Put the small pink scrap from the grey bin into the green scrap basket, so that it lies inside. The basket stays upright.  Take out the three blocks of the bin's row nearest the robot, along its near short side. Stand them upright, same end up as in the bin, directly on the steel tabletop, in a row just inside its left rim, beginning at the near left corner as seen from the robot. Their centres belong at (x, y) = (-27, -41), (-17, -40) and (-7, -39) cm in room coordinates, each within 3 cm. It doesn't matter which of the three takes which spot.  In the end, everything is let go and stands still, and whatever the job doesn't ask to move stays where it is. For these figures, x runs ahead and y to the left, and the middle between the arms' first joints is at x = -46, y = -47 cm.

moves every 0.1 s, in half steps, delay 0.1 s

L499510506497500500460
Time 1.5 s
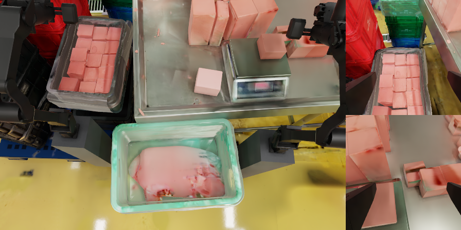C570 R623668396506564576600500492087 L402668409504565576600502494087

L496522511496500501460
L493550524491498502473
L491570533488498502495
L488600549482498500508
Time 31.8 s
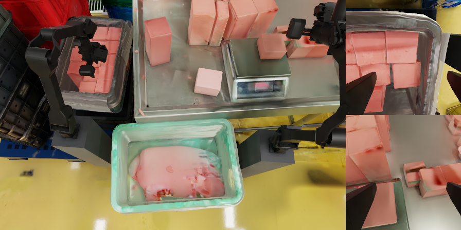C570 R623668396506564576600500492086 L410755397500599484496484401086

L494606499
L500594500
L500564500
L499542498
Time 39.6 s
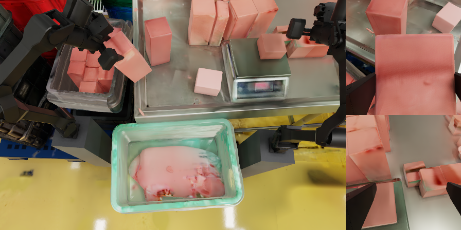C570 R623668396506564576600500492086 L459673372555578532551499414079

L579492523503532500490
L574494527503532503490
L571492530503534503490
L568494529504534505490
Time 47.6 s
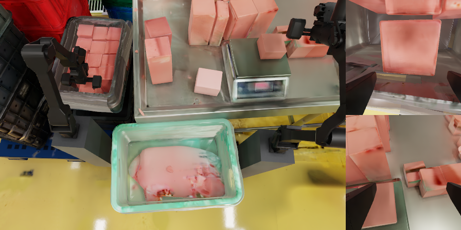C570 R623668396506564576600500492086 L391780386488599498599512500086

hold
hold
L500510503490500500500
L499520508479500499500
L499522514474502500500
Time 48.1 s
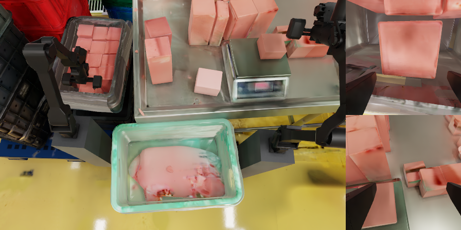C570 R623668396506564576600500492086 L391782387488599494599512499086

L500524510474502500500
L499522511476502499500
L499522511474502500500
L499518506486500501500
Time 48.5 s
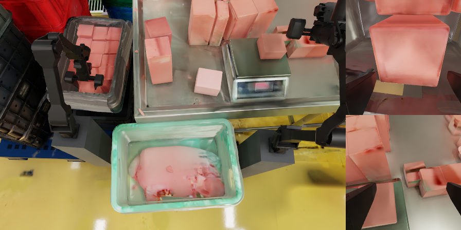C570 R623668396506564576600500492086 L390786389488597477599511496086

L500516503
L487510500
L476502502
L480502498499500493500
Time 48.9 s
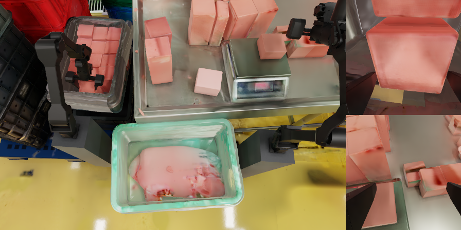C570 R623668396506564576600500492086 L389789390488596473599511496086

L494506499500498487500
L497506500500496484500
L499508498500496484500
L499510498500496490500
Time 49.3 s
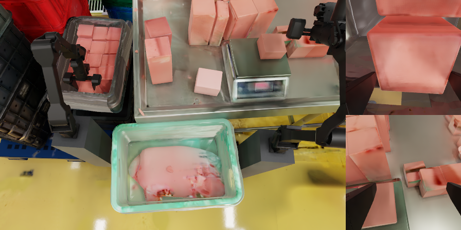C570 R623668396506564576600500492086 L388790389497596473600502498086

L502514499
L503516497
L505518496
L505520496514500499500
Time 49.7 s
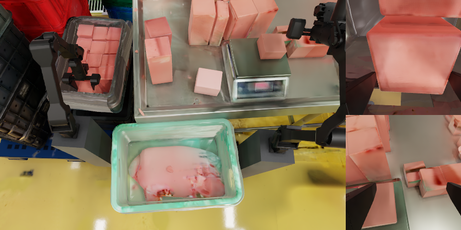C570 R623668396506564576600500492086 L387790390499596472600501499087

L505522496530500499500
L497510500538500502500
L499510498537500501500
L499506498521500501500
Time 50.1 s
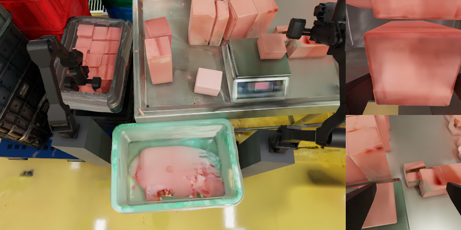C570 R623668396506564576600500492086 L389794389501600492600499499087

L497502497
hold
hold
hold
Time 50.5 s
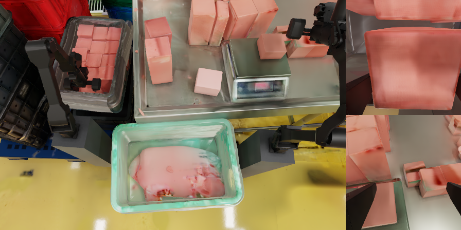C570 R623668396506564576600500492086 L388794389501600499600499499087

hold
L499500498500500500460
L500500500500502500460
L502500499500500500460
L500500500500500500460
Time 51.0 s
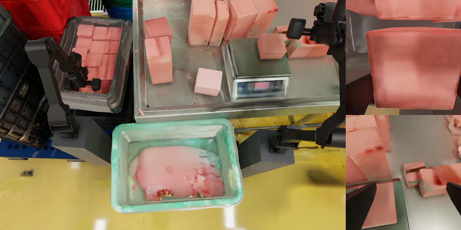C570 R623668396506564576600500492086 L388794389501600498600499499084

L500500500500500500460
L501496502
L499492506
L499486506
L501484507
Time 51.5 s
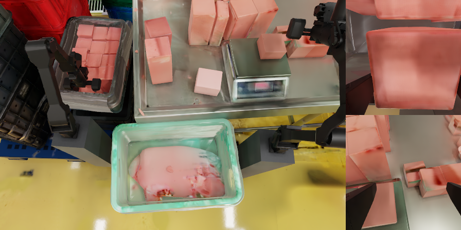C570 R623668396506564576600500492086 L388794389500600498600500498084

L499474506
L501466507
L499456506
L501450504
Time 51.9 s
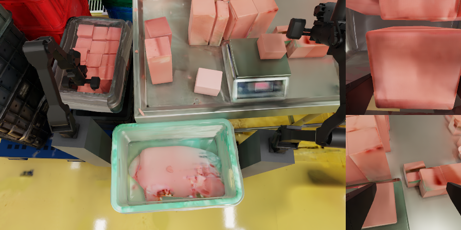C570 R623668396506564576600500492086 L388789389500600497600500498084

L499426506
L501406504
L501382504
L499368506
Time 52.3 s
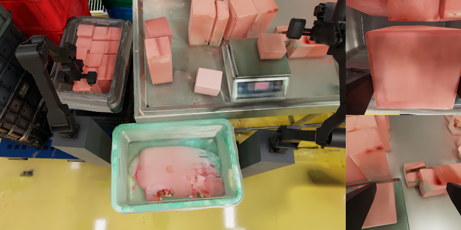C570 R623668396506564576600500492086 L388774389500600496600500499084

L499358508
L501358507
L504358505
L505358503506502501490
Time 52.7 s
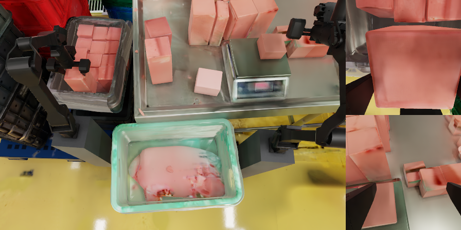C570 R623668396506564576600500492086 L388748390500600495600500499084

L525364490514512499490
L543370480522520498490
L563380466529530497490
L576388463532534495490
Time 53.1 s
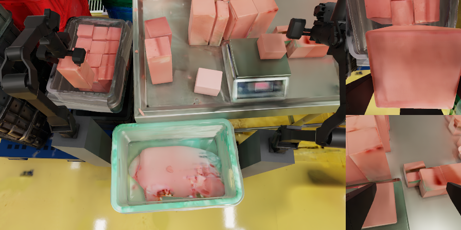C570 R623668396506564576600500492086 L393723387500600504599500489084

L578390459533536493490
L578388459532534489490
L578386459534534488490
L579388458533536486490
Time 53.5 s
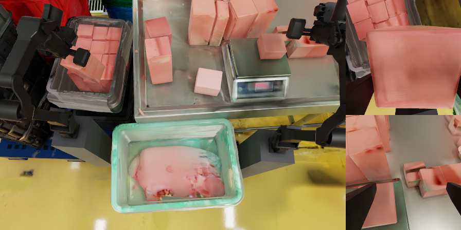C570 R623668396506564576600500492086 L408702379508597522594499466084

L581388457531536485490
L582388455530536483490
L586402450527536483490
L590416446524536482490
